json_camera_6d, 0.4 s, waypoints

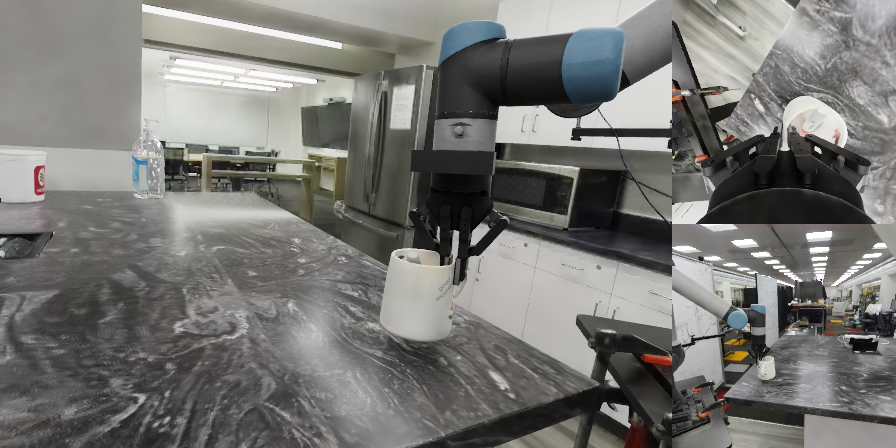R 158 61 549, -3 98 17, -90 -10 43, 7. Camera 283, 8 -98 -20
{"arm": {"position": [0.158, 0.061, 0.549], "rotation": [-0.442, 0.144, -0.885, -0.896, -0.103, 0.431], "gripper": 0.007}}

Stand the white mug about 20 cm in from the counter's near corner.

{"arm": {"position": [0.206, 0.063, 0.571], "rotation": [0.145, 0.209, -0.967, -0.989, 0.010, -0.147], "gripper": 0.000}}
